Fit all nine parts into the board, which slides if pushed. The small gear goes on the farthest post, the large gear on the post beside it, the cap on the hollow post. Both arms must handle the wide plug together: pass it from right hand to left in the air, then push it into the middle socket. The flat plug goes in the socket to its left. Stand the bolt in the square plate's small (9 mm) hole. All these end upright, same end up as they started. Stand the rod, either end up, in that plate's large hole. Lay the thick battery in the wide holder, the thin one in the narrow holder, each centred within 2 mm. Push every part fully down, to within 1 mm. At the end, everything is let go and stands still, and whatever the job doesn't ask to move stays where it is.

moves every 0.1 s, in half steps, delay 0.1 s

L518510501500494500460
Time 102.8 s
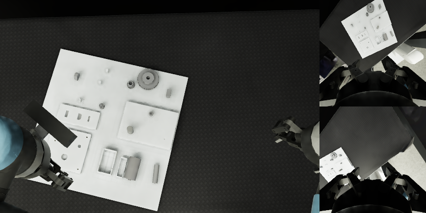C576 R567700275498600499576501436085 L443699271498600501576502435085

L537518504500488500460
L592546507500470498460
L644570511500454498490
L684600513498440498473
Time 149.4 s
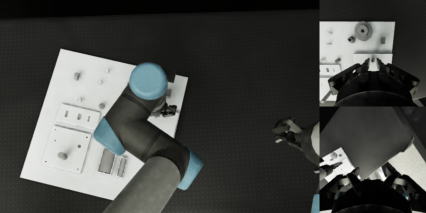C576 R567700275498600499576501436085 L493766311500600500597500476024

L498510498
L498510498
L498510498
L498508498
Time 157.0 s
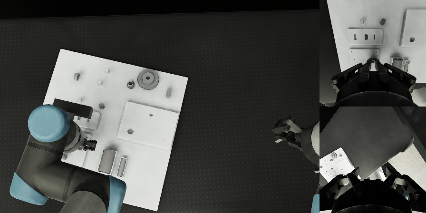C576 R567700275498600499576501436085 L444769290500600499597500476012

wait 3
L500500500500500500514
L500500500500500500507
L500500500500500500507
L500500500500500500507
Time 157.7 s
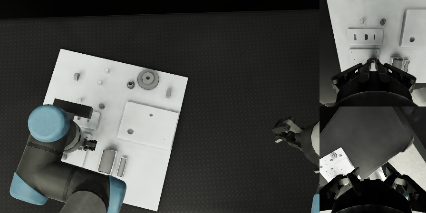C576 R567700275498600499576501436085 L444769290500600499597500476015

hold
hold
hold
hold
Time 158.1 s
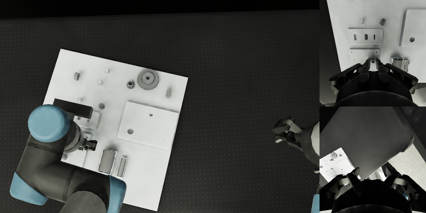C576 R567700275498600499576501436085 L444769290500600499597500476019

L500486500
L500472500
L500458500
L500448502
L509456517500500500506
L515468532502500500506
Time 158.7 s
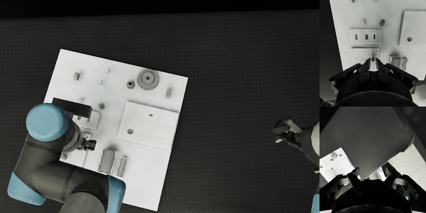C576 R567700275498600499576501436085 L443766289500600498597500476019

L538480573502500500506
L558488610502500500506
L573496640
L584500659
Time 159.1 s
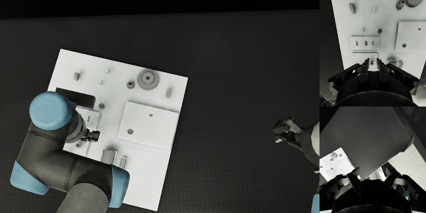C576 R567700275498600499576501436085 L447762296500600499597500476025

L576510642
L564518617
L543518578
L526518548
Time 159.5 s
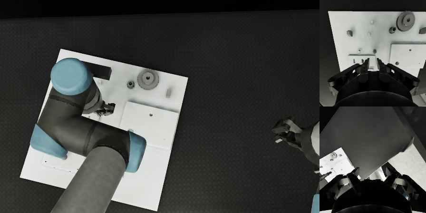C576 R567700275498600499576501436085 L456763313500600499597500476025

L514512526
L508506515
L506502509
L505500505
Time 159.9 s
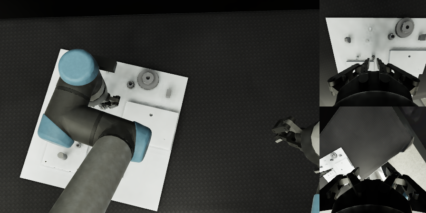C576 R567700275498600499576501436085 L458765317500600499597500476025

L503498504
hold
hold
hold
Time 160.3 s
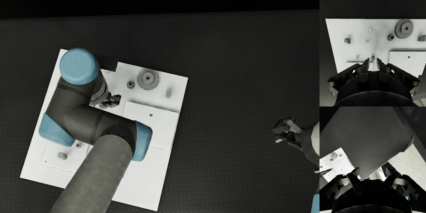C576 R567700275498600499576501436085 L458765318500600499597500476025

hold
L500502500
L500504500
L500506500502500500500
L500508498
L500510498
L499508496
L499510496
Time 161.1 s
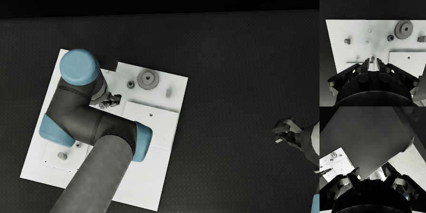C576 R567700275498600499576501436085 L459765318500600500597500476025

L497510496
L497512496
L497512496
L497512496
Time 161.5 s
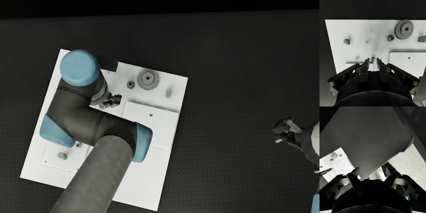C576 R567700275498600499576501436085 L459766318500600500597500476025

L497512496
L497512496
L497512496
L497512494
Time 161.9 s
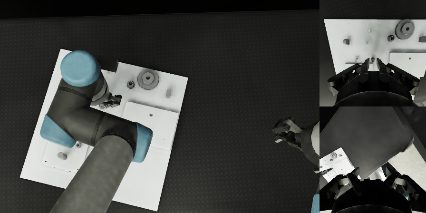C576 R567700275498600499576501436085 L459767319500600500597500476025

L497512494
L497512494
L497512496
L497512496
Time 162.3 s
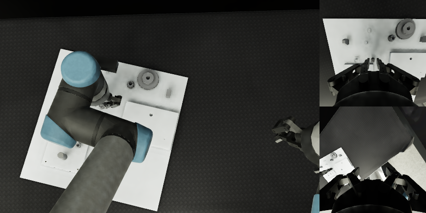C576 R567700275498600499576501436085 L459768318500600500597500476025

L497512496
L497512496
L497512494
L497512494
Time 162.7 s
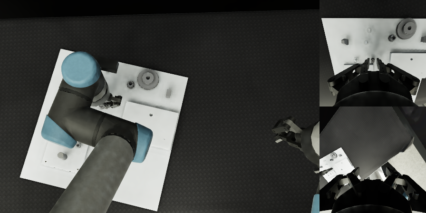C576 R567700275498600499576501436085 L459769319500600500597500476025

L497512494
L497512496
L497512496
L497510496
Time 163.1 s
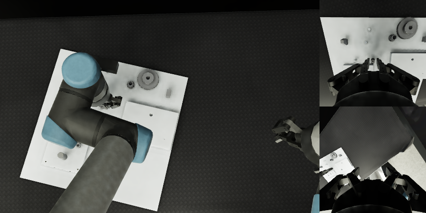C576 R567700275498600499576501436085 L459770318500600500597500476025

L497510496
L497508494
L497506494
L497506494
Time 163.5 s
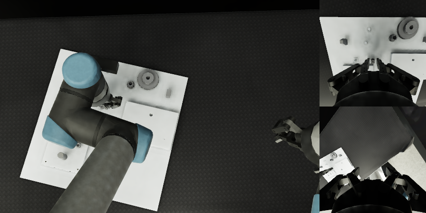C576 R567700275498600499576501436085 L459771318500600500597500476025

L497504496
L497504496
L497502496
L500502498
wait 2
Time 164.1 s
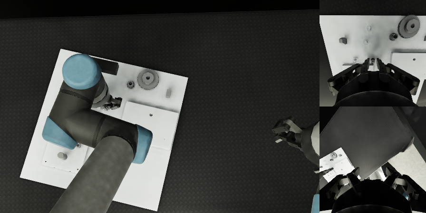C576 R567700275498600499576501436085 L458771318500600500597500476025

hold
L500500500500500500475
L500500500500500500475
L500500500500500500475
L500498500
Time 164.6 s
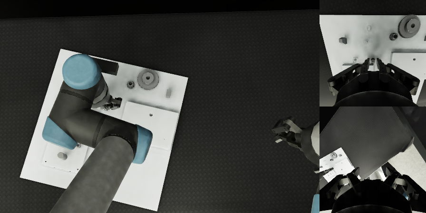C576 R567700275498600499576501436085 L458771318500600500597500476019

L500498500500500500488
L500498500500500500488
L500482500500500500488
L500466500
L500450502
L500440502
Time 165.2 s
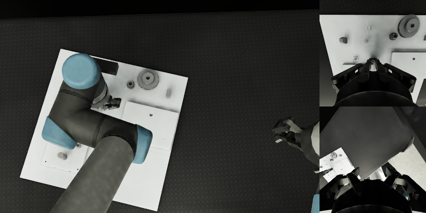C576 R567700275498600499576501436085 L458771318500600499597500476012

L489450506
L475464510
L438482520
L405494527
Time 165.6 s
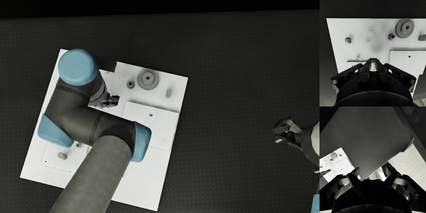C576 R567700275498600499576501436085 L457765318500600499597500476012

L403500528
L411504527
L438502518
L461502512
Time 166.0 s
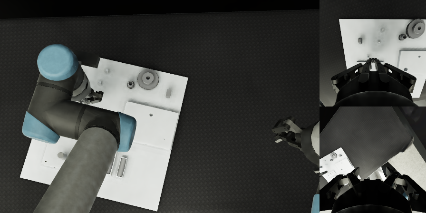C576 R567700275498600499576501436085 L446765321500600500597500476012

L479500507
L491500506
L495498505
L499498504
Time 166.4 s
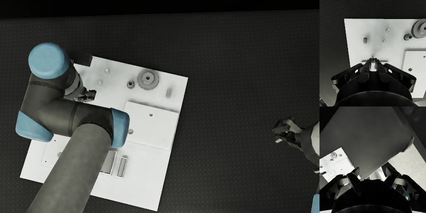C576 R567700275498600499576501436085 L443765321500600500597500476012

hold
hold
hold
hold
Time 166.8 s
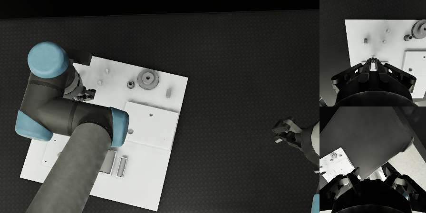C576 R567700275498600499576501436085 L443765322500600500597500476012

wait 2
L500504498
L500506498
L500508498
L500508498
L500508498
L500510498
L500508498
L500508498
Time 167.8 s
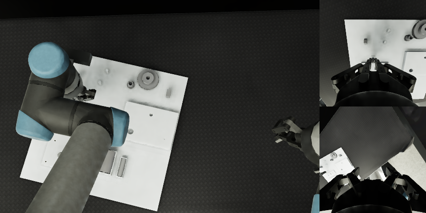C576 R567700275498600499576501436085 L443765322500600500597500476012

L499508496
L499508496
L499508496
L500506498
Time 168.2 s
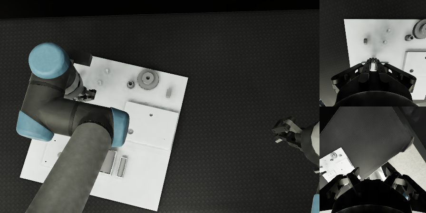C576 R567700275498600499576501436085 L443766322500600500597500476012

L500506498
L500506498
L500506498
L500506498
